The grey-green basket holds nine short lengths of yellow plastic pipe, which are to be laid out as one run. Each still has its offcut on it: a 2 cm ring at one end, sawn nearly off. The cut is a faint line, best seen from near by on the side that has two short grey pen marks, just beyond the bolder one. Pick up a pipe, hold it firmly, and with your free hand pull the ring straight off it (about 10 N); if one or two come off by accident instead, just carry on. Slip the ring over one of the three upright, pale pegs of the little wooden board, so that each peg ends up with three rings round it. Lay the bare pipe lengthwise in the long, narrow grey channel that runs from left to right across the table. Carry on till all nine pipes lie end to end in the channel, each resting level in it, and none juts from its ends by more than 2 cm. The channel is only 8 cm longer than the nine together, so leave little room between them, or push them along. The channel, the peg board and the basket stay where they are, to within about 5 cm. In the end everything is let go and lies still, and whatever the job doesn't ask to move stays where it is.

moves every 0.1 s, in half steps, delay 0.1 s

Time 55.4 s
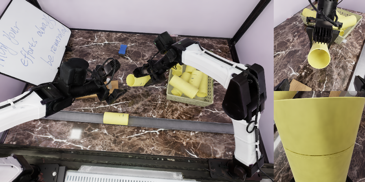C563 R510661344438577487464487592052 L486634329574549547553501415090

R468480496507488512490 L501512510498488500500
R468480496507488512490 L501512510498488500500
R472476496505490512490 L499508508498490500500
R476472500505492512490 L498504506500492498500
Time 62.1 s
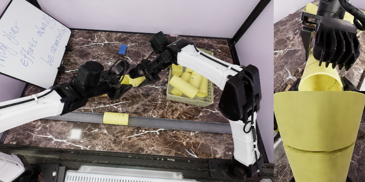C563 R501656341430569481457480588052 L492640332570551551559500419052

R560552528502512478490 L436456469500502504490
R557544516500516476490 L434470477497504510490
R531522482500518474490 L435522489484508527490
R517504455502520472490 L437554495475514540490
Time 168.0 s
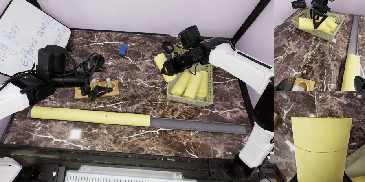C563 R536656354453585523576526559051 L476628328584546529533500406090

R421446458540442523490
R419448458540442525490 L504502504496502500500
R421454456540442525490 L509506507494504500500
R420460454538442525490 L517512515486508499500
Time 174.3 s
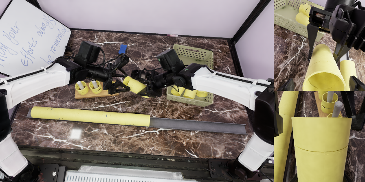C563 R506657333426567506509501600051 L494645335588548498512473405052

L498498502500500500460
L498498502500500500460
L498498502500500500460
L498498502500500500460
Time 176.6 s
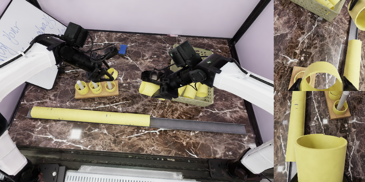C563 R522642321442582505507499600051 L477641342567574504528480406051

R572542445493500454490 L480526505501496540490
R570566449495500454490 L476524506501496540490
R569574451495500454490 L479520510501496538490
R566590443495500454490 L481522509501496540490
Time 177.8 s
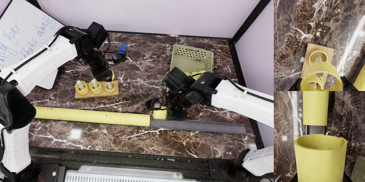C563 R535659304476597502503499600051 L472651347527596508538497408051

R521550486497506482490 L492502497499498514490
R519550487497504484490 L492498499499496512490
R515550487497504484490 L494498498499498510490
R513554483495504484490 L496498498499498510490
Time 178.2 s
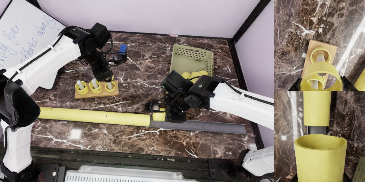C563 R534660303476597503504498600051 L471652348522597508539499408051

R511554483495504484490 L496500496499498510490
R515552485495504484490 L496498496499498510490
R519548489495504484490 L498496494499498508490
R523544490495504484490 L498494494
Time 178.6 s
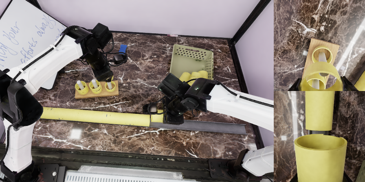C563 R533662302476597502504499600051 L470653348519598508540500408051

R523542490495504484490 L500494494
R523542490495504484490 L500494494
R523542490495504484490 L502494496
R521536490495502486490 L500498496
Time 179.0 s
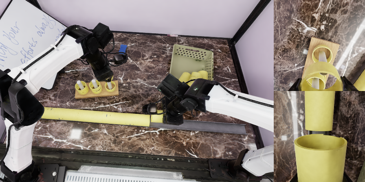C563 R534665302479598501505500600051 L470652348517598508540501408051

R516522493497502490490
R506506498
hold
hold
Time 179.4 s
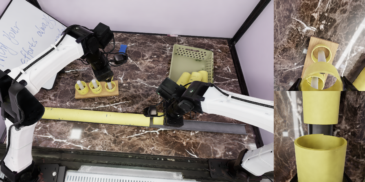C563 R536667301483599501506500600051 L470652347517598508540501408051

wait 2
R500504498 L500506500
R498508498 L500512500
R496520500500500502490 L500528498
R490530501500500504490 L502544498
R484542503500502506490 L502560498
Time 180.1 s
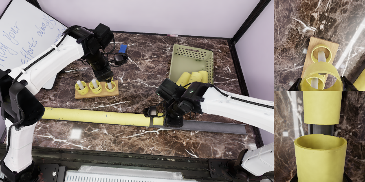C563 R536669301483599500506501600051 L470655347516599506540500408051

R478546506500502506490 L504562502
R474540506501502508490 L507558508506500496490
R470532506503502508490 L509552509508500493490
R472520506503500508490 L509534511510500493490
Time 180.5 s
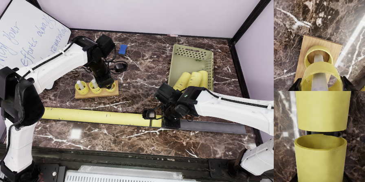C563 R534676301483599500507501600051 L469666346514599505540498408051

R476512504501500508490 L509524511508500493490
R484508503 L507512510506500494490
R490504503 L507504508506500496490
R492504501 L504504502
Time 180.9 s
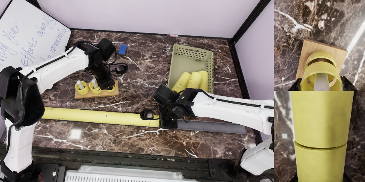C563 R532677301482598501507500600051 L470669347516598507540500408051

R492504501 L500504498
R494504500498500502514 L500504498
R494504500498500502514 L500504498
R496502498498500502513
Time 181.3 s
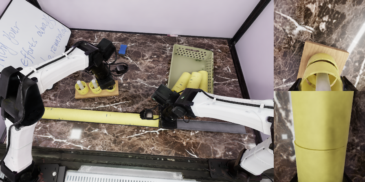C563 R532678301481598502507500600063 L470669347516598508540500408051

hold
R498496498
L500498496
R500486500 L500498496500500498522
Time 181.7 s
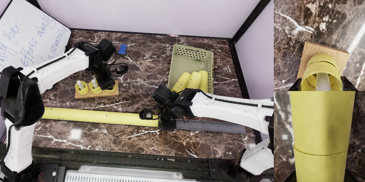C563 R531678301480598501507501600064 L470670347517598508540501408051

R500474500 L500498496500500500522
R504452504502504500500 L500486498500500500521
R505428508502510500500 L502468502
R508408522506522502500 L502440502
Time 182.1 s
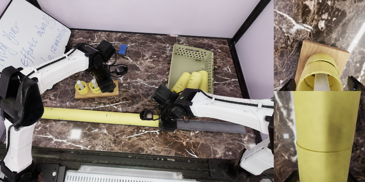C563 R533677300482598499508503600064 L470671346516598507540500408072

R512396531510532501500 L502412504
R527404536510542497500 L506388504505502492500
R539416539512550493500 L506378496507502485500
R548428547511556491500 L505388480510502475500
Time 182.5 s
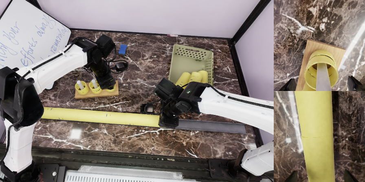C563 R533665303480598503522501597064 L471662347517598509540501408072

R550434548513560491500 L508390471513504465500
R548440551513562491500 L514400469519506453500
R546444553515562491500 L520412472522506446500
R546448553515562491500 L526424478524506440500
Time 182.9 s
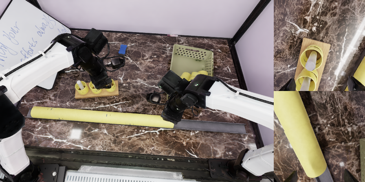C563 R538660308486599510547498588064 L470649339532594513538499408072

R548450553515562491500 L529426486526506438500
R548454553517562491500 L531420492527506434507
R550456552517562491500 L536414493529506432507
R550458552517562491500 L535408491531506432511
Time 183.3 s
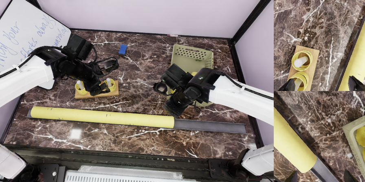C563 R543657313493598516569493572064 L471644332554582519536498407078

R550458554517562491500 L535406491531506432507
R550458554515562489500 L534408494531506436509
R552462554515562489500 L532410496530506438505
R554468552513562487500 L528420502524506448506
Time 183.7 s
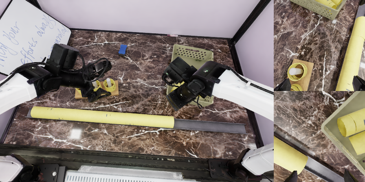C563 R548652319499598521586490549064 L473637327573563526535498406089

R556472548513562485500 L523428506521506456500
R556472548513562485500 L517438513518504469500
R556472548515562485500 L511452513514502479500
R558476548515562485500 L507460512511502485500
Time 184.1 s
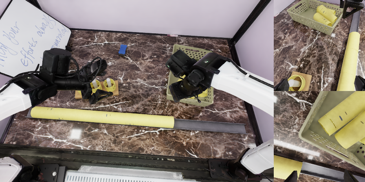C563 R553651324508597522596486523064 L476632327581551528534498406091

R560480548515562485500 L505466512509502489500
R558484546513562483500 L503472510507502489500
R558488546513560483500 L503472508507502491500
R555488544513558483500 L501474508507502491500
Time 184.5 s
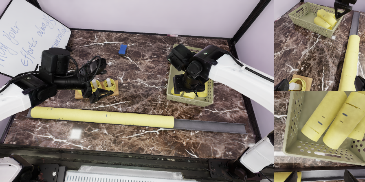C563 R558651330517596521598483495064 L476631327583548528533499406091

R553486538513552485500 L500482506506502496500
R551484532513546485500 L500488504
R544482529513538485500 L500494502
R542482527511532485500 L500496502
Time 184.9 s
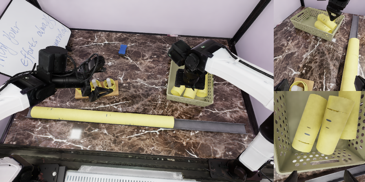C563 R562652334524595519594482473064 L476629328584546529532500405091

R540482525509528485500 L500496502
R538482523509526485500 L500496502
R538482521509522485500 L500496502
R536482519509520485500 L500496502
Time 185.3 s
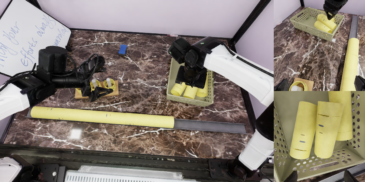C563 R564652336527595517590481462064 L476629328584546529532499405091

R533482518507516485500 L500496502
R529480516507510485500 L500496502
R527480514507506485500
R527480510507504485500
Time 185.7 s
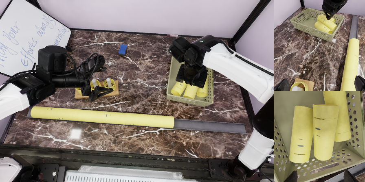C563 R565652337528595516588481457064 L476628328584545529532500405091

R527480510505504486500 L500504500
R525480510505502488500 L498504500
R523482510505502488500
R519490507503500490500
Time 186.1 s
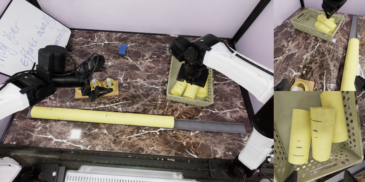C563 R566651338531593517587479455064 L476628328584546529532500405091

R512494503502500494500
R504498502
hold
hold
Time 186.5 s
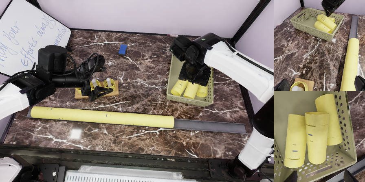C563 R568650338535592518586476455064 L476628328584546529532500405091

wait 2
R500514494502498506500
R503526490505498510500
R509548481505496516500
R510554477510496521500
R505550488512494525505
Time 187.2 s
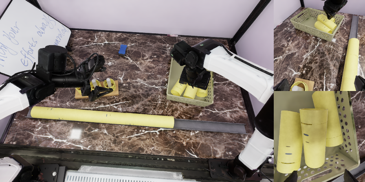C563 R572657335535592516586476455064 L476628328584546529532500405091

R496546502514494525505
R489546515512494521500
R487548519509494517500
R489548517505494516500
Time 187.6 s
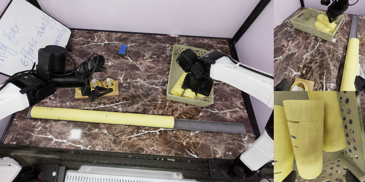C563 R574664335530593520587482455068 L476628328584546529532500405091

R493548513503494514500
R492542507501496510500
R492544503499496508500
R492542499499494508500
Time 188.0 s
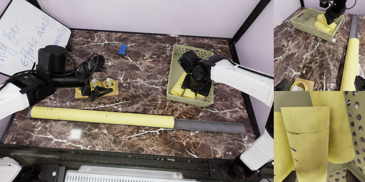C563 R574668338527593523588485454068 L476628328584546529532500405091

R494542496497494508500
R496534494496496506500
R496530494496496506500
R495530492496496506500
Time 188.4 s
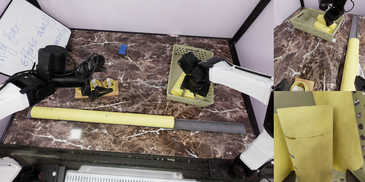C563 R575671338527593524588486455068 L476628328584546529532500405091

R495528490494496506500
R495528490494496506500
R491528493496498506500
R488528495496498506500
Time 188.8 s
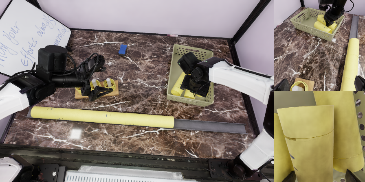C563 R575671339527593524588486455067 L476628328584546529532500405092

R486528495496498506493
R482528497494498506493
R482528497494498506488
R484526495494498506492
R485522491496498506495
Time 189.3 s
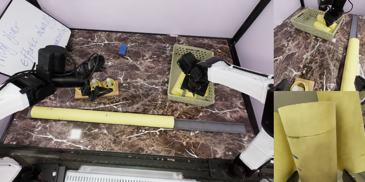C563 R574674339527594522588485455055 L476628328584546529532500405092

R485512493498498506500
R487510493499498508500
R490510495499498508500
R491510493498498506500
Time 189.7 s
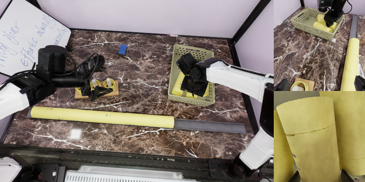C563 R574674339526594523588487455055 L476628328584546529532500405092

R493508492
R495504492
R498500496
hold
